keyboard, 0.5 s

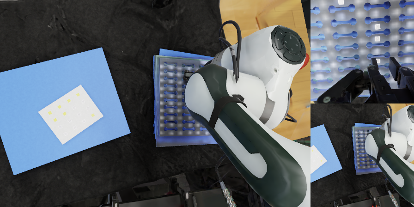R 290 633 115, -2 100 0, -100 -2 5, 21. Camera 720, 26 96 8, 97 -26 0

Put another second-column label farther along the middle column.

> f12 w3
